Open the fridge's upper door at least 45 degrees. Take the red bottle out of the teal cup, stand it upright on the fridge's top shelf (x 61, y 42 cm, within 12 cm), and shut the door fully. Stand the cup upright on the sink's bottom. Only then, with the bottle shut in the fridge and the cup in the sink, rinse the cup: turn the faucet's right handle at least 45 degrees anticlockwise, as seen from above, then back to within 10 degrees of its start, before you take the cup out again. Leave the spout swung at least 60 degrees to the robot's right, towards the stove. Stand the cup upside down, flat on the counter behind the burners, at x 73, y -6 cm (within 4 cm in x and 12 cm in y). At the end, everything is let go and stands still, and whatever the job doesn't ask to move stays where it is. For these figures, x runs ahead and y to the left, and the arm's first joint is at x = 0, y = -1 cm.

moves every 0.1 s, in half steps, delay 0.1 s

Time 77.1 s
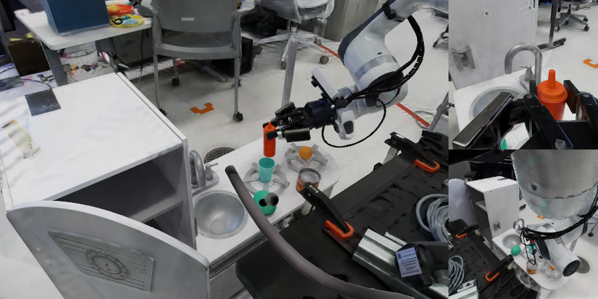C541 R527619409406531488487499599035e621498363

R500506500
R500506502
R501504504
R499504504
R499504504
R499504504
R497502505
R497502503
R497502503
R497502503
R497502503
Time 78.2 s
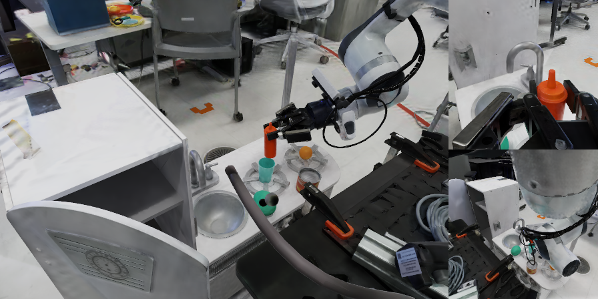C541 R527619408406531488487499599035e621497363

R497502503
R496504501
R496502499
R498502499
hold
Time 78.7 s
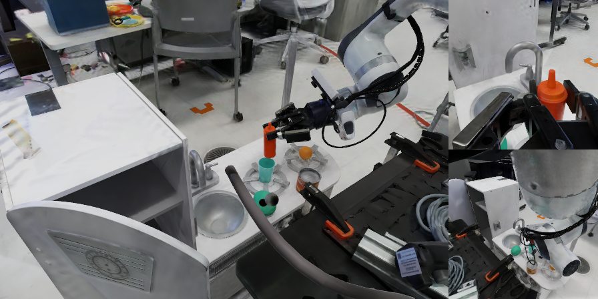C541 R527619409406531488487499599035e621498363

hold
hold
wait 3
R496450483499502502490
R488400466
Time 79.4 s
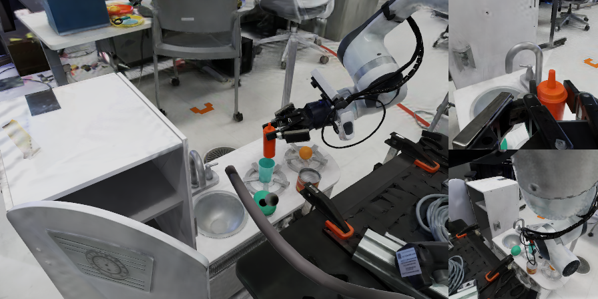C541 R527619409405530488487499599035e621497363

R483354448499504502490
R484322432499504502490
R485320405
R486334382501504496490
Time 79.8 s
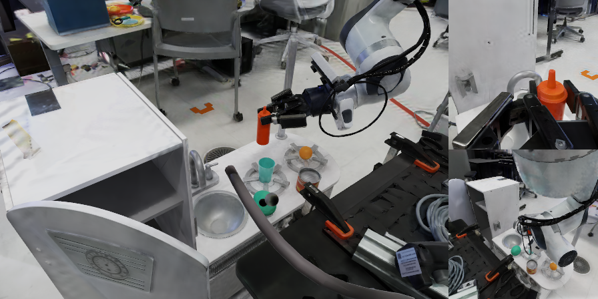C541 R521602406403524490490500599035e622486360

R481368352500506492490
R476398331500508490490
R471434314499508488490e485374430
R469456306501506487490e476394436
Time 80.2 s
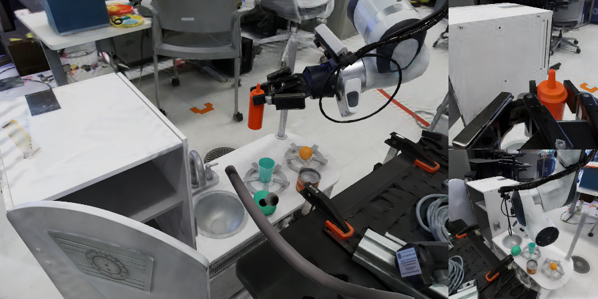C541 R514581391402521495495501600035e624468353

R467474304501506485490
R464482309503506485490
R461488314503506487490
R458492317503504487490
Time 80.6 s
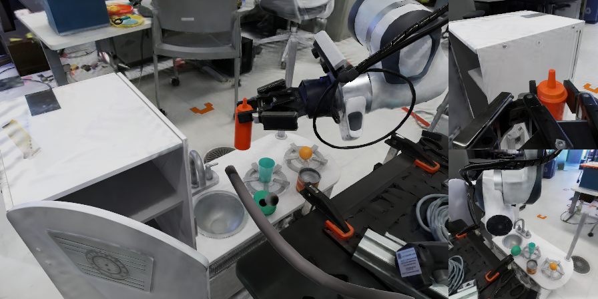C541 R505577366402521501502502600035e620459348

R451502333503504489490
R441508348504504491490e428488491
R430516371502504493490e416508502
R417524386503504495490
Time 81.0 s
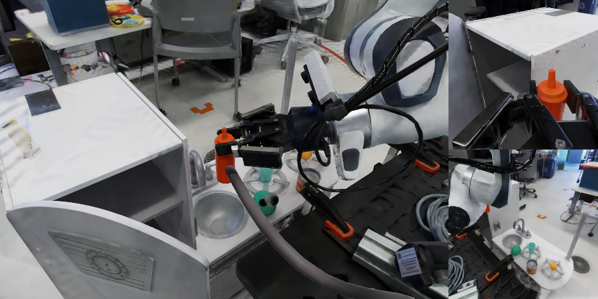C541 R495577344403524507508501600035e612458348

R411534404501504498490
R408544419501506498490
R407552430500508498490
R403558433498508499490
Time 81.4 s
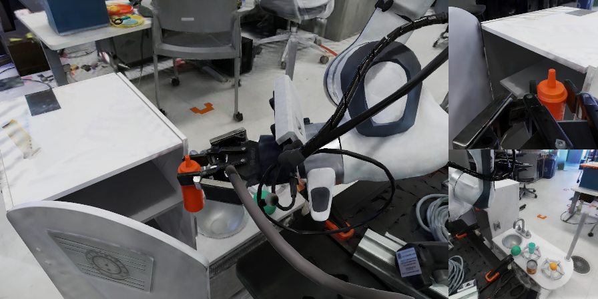C541 R481580330404524511512500599035e598462349

R432546449
R460534464
R485520481
R500508492
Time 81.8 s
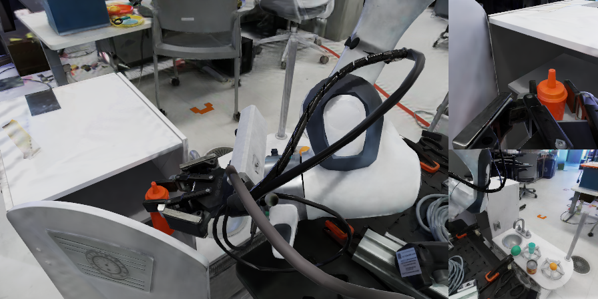C541 R471586324404524514515500599035e588472352

R504502493
R505498486
R504496485
R504496485
R503496485
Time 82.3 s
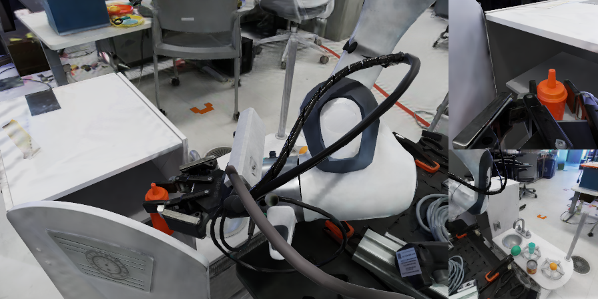C541 R471587325404525515515500599035e588473352

R503496489
R503496495
hold
hold
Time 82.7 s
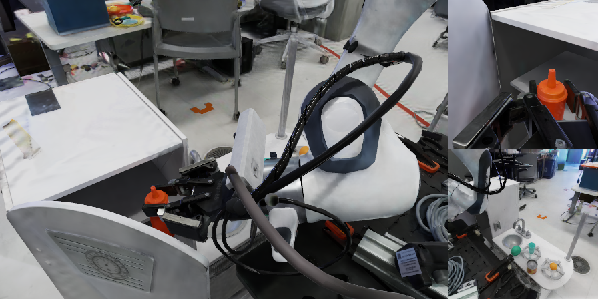C541 R471586323404525514514501599035e589473352

hold
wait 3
R475506500502500501490
R451512502
R427520503501500504490
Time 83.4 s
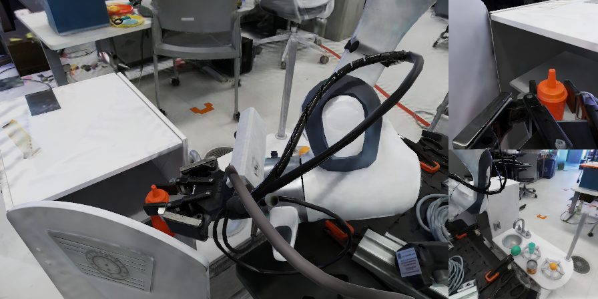C541 R471586323404525514514500599035e589474353

R409526506
R402530511
R403534517
R406534527e450560498
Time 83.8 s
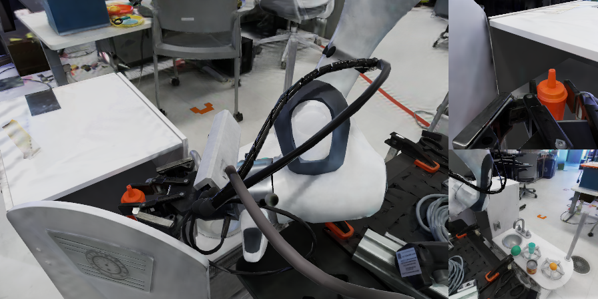C541 R460587324404523513514500599035e583478352

R410532534e454558497
R414532537
R418530536
R430528527
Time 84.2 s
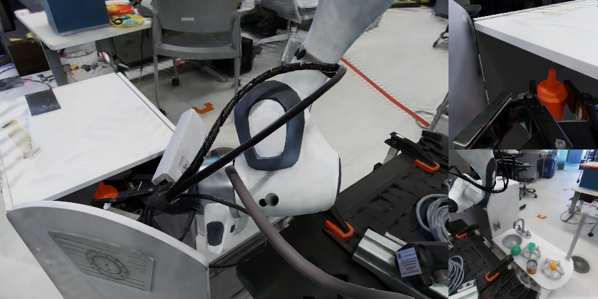C541 R449589328404523513514500599035e578483352

R441528518
R457530510
R471534507e482542500
R483530504e490538502
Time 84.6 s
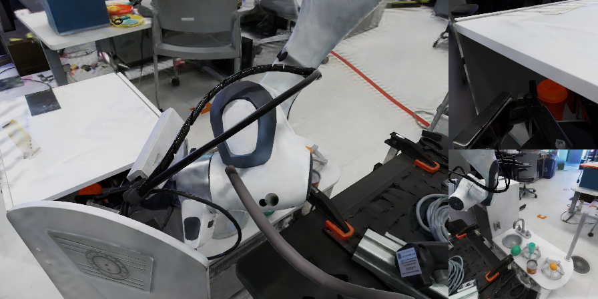C541 R442590331404523514514500599035e575488351

R488524503
R490518502
R490512502
R490510502502500500523
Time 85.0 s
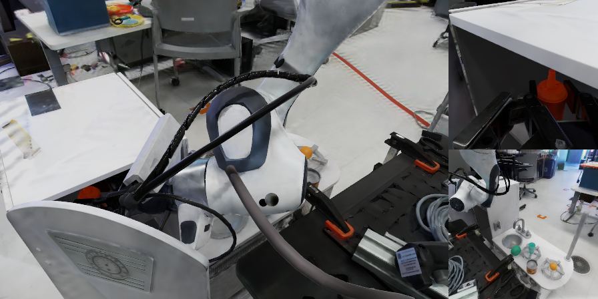C541 R441593331404524514515501599035e574490352

R493510504502500500523e501520504
R492508502502500500523e501518504
R496508501500500500516
R498506500500500502507
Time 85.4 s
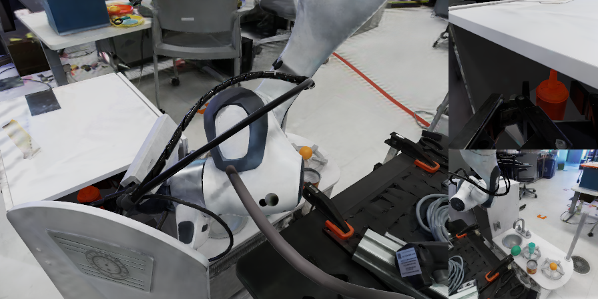C541 R440593331404524514515500599054e574492352

hold
hold
R500496498
R500494498
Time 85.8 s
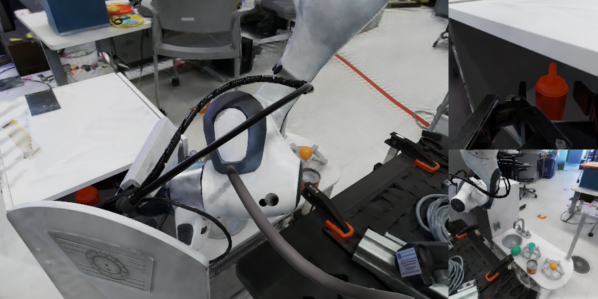C541 R440595331404524515515500599057e574493352

R500494498
R502496500
hold
hold
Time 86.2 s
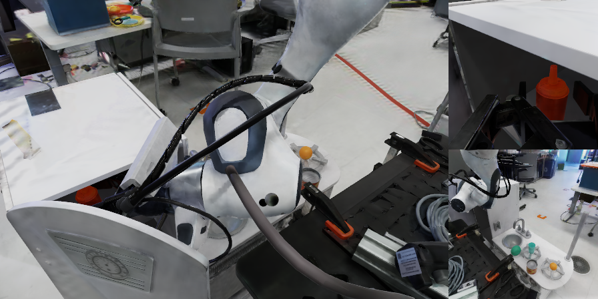C541 R440594331404523514514500599057e575494353

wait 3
R521494493
R542490488
R567480478
R588472473
R605458466
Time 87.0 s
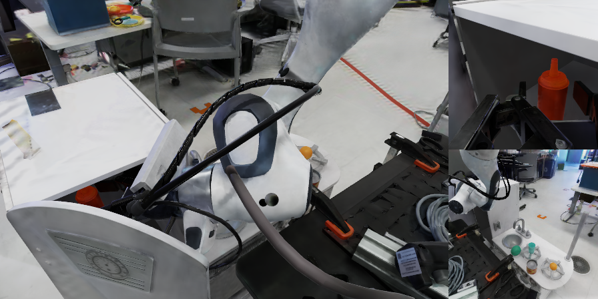C541 R444594329404523514515501599057e578493354

R618450459503496497500
R628444459503490495508
R633442462504486491508
R637442469503478489516
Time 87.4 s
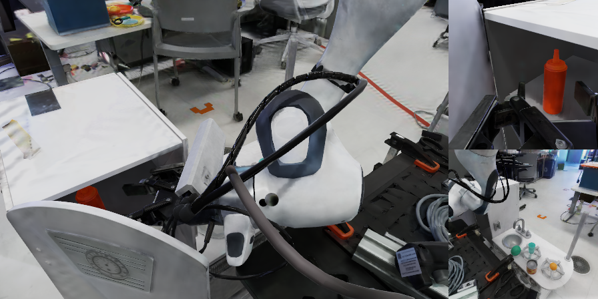C541 R459590323404523512513502599063e588487357

R638444475504474485511
R640448476504468481520
R639450481501468479511
R604464487502476483510
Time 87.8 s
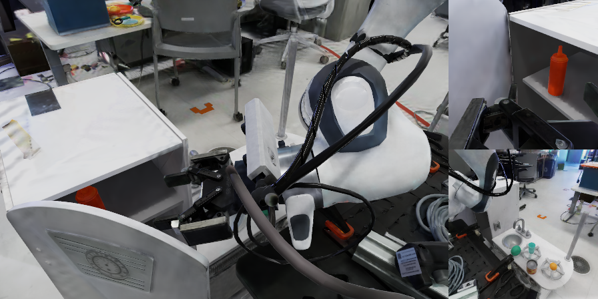C541 R477583319404528501501500600082e601475356

R567478494501486487500
R534490494502492491500
R514494488501494494500
R506496490499496494500
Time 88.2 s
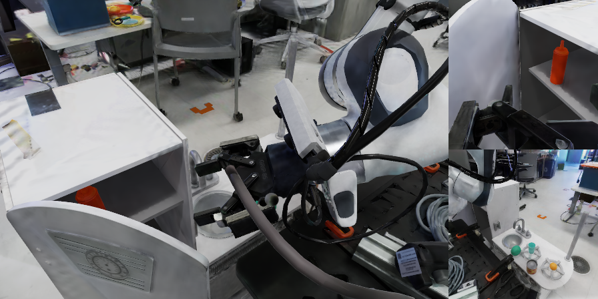C541 R487579319405532495494499600088e608465353

R503498495499496494500
hold
hold
hold
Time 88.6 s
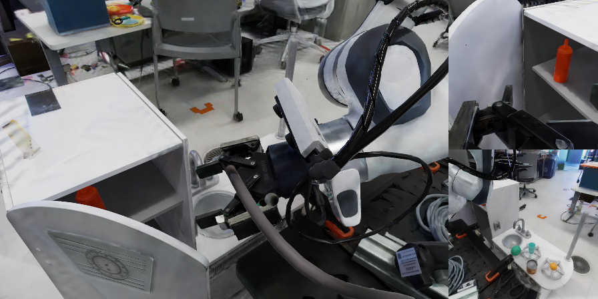C541 R487579318406533493493500600088e607464351

hold
hold
hold
hold
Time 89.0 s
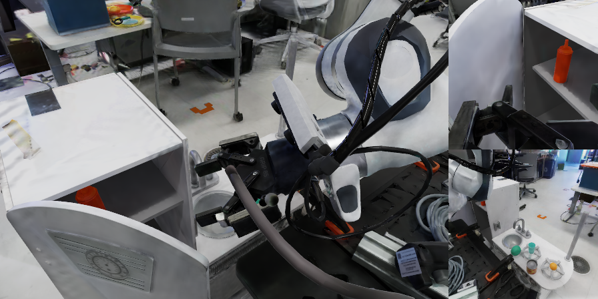C541 R487579318406534492492500600088e606461350

hold
R530506470500492500500
R559510438500482500500
R574510414499474502500
R576508405499474502500
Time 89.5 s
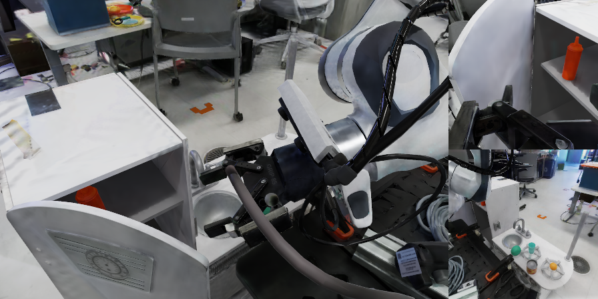C541 R491580312407535486485499599088e606461350

R542504412499480502500e493496498
R510502413499486502500e466500496
R474498428501490504500
R450498440503494503500
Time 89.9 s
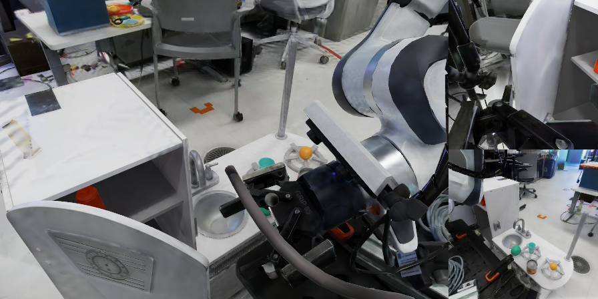C541 R498581298410535475474502597088e607461350

R434500475
R421502505
R431502537505506503500
R445506554502508501500
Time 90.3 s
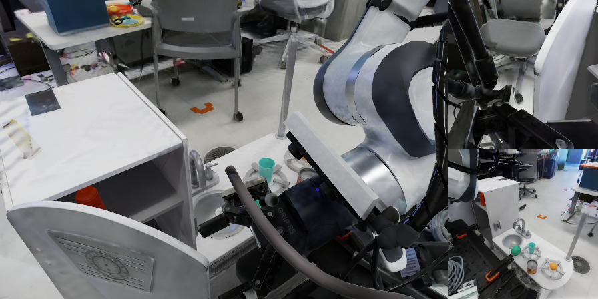C541 R491580292410534472470501596088e599461349

R471510569500510500500
R490510577500510500500e516506508
R502510594498512500500e529502507
R507508616500516500500
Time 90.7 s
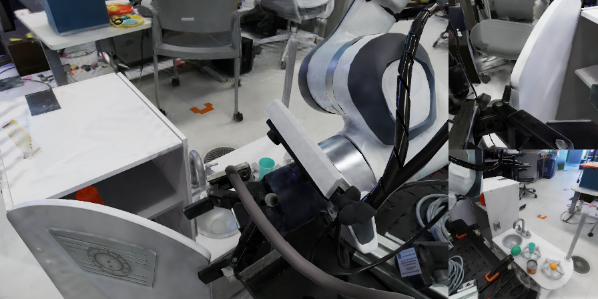C541 R487580299410534474473500596088e599461348

R506506634500518500500
R501502642500518502500
R491502642500518502500
R482502640500518502500e511500502
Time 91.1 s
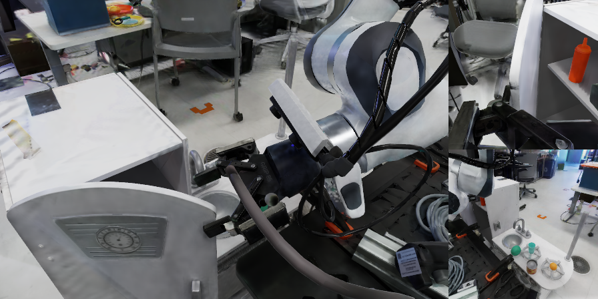C541 R488580317408534482480500598088e604460349

R470502633500518500500e496502501
R463502628502516500500
R460502608502514500500
R459506594502510500500
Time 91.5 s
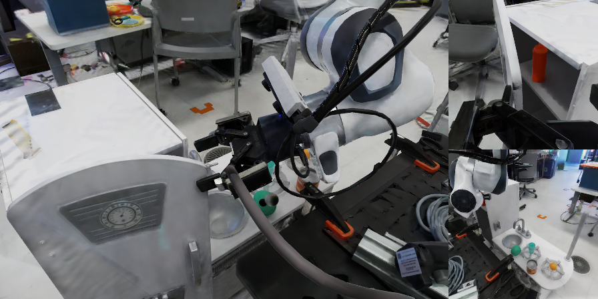C541 R485580336406534490490500599088e606460349

R464508571500508500500
R468512555500506500500
R472516546
R473518542498504499500e475520508
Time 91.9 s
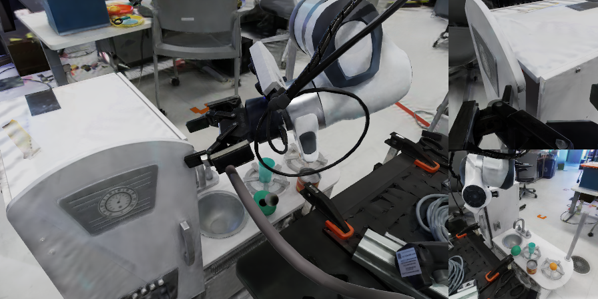C541 R481578346406534494494499600088e604461349

R479520532e480520509
R485520522
R491520513
R495520512
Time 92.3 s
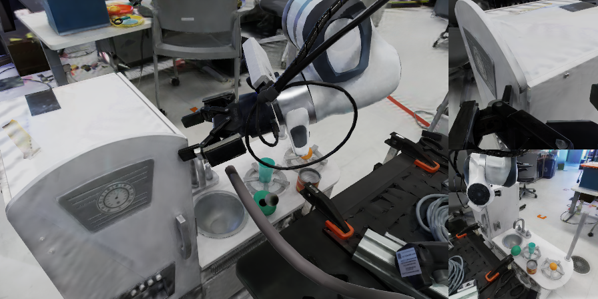C541 R479578349406534495495500600088e602461349

R495518514
R495518514
R495516514
R495514514
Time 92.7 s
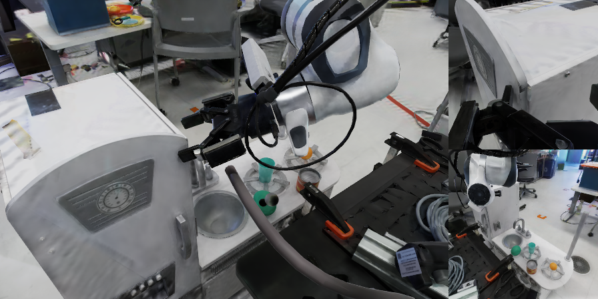C541 R479579349406534495494500600088e602461349

R495514514
R495512514
R495508514
R495506514
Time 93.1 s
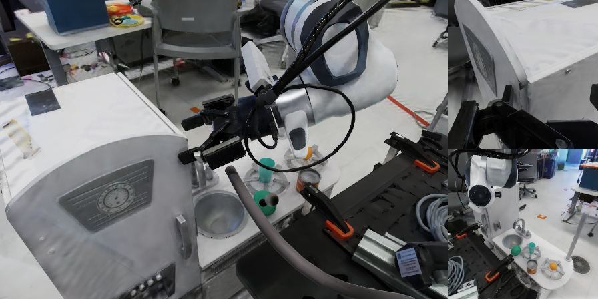C541 R478580349406534494494501600088e601462350

R497502513
R497500513
R497500513
R497500513
R532500521504502501500
R566502527506500501500
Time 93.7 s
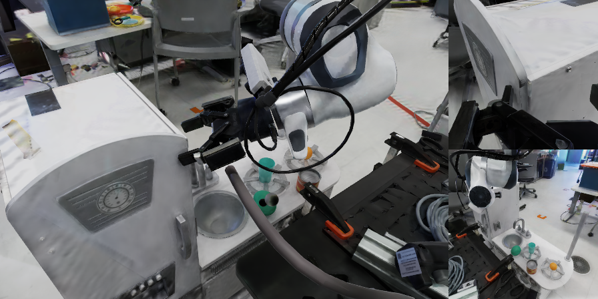C541 R478581349406534494494501600088e602463350

R593508552528482497500
R612510572549466496500
R610510580566448492500
R598506573578436489500e506448466
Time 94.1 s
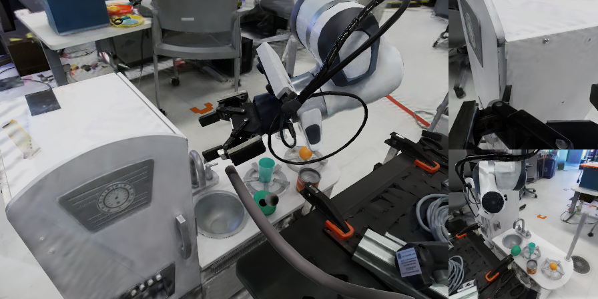C541 R489585359408537490484486598088e606463351

R580504559585426488500e482446461
R568504550587422487500
R560506543588418491500
R559514539587416493500
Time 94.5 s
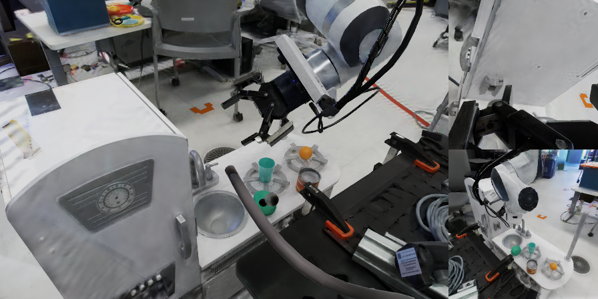C541 R502590375416550479452450573088e607461350

R558524537583414496500
R558532535580412499500
R556540534577410502500
R551548531573408505500
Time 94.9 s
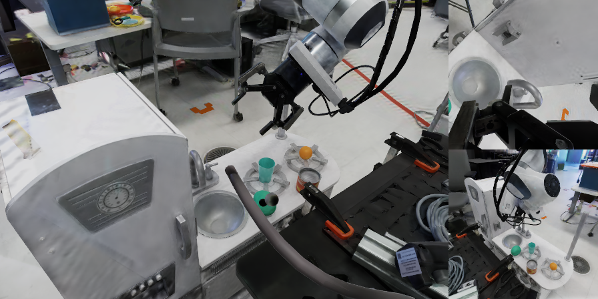C541 R511596387429565473429432519088e603461350

R544558528570404508500
R540568527568402510500
R538572530568402510500
R536574530566402511500
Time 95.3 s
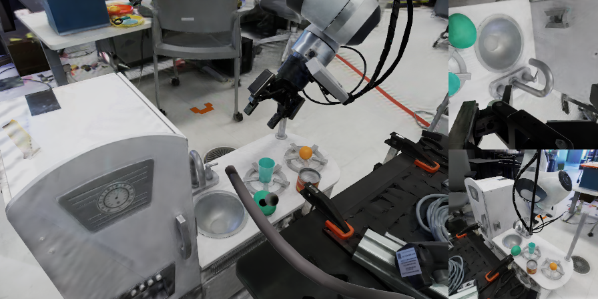C541 R519605396442576471435436460088e601466352

R535576533566402511500
R533576533566402509500
R530578532564404509500
R529580528560406510500
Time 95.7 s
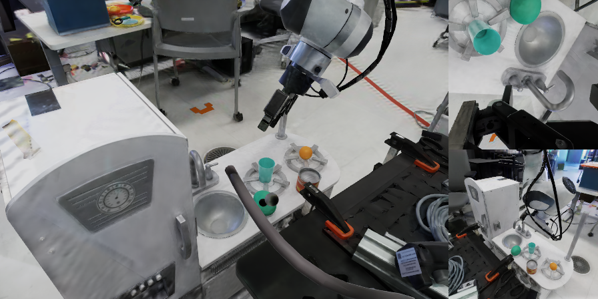C541 R526616405453585476467458416088e600474356

R527586520554406510500
R529592516550408511500
R527598510544410510500
R526600506542410510500
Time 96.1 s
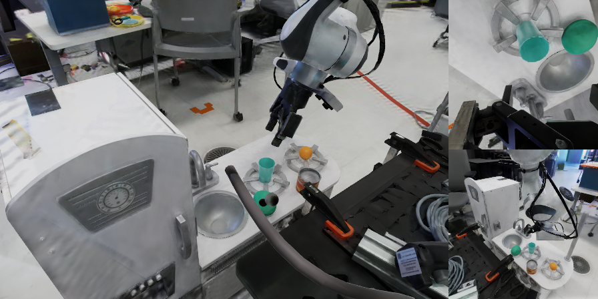C541 R532630411461590482510485402088e600484359

R514570499527436510500
R502536493514462509500
R495506489504480507500
R491488488499488506500
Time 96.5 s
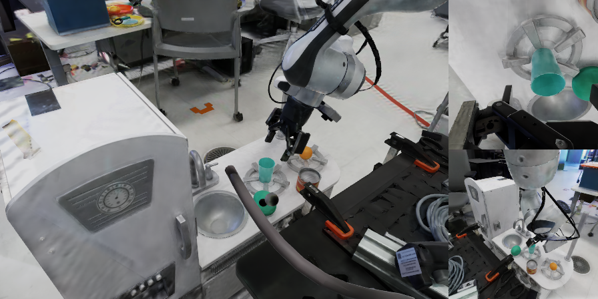C541 R535643414464592485538500408088e601494362

R490482484499490504500
R490482478497492505500
R492484475495494505500
R496486476495496503500
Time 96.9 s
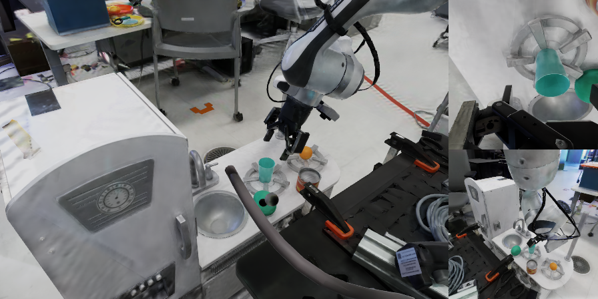C541 R534642415464592485541502409088e601495362

R502490481
R507492486
R506492490
R505492495
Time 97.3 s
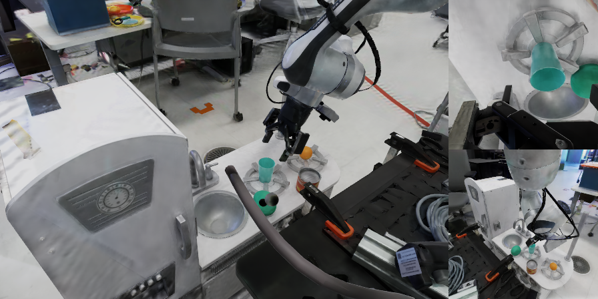C541 R534642412463591483542501409088e603495362

R501492498
R500496500
hold
hold
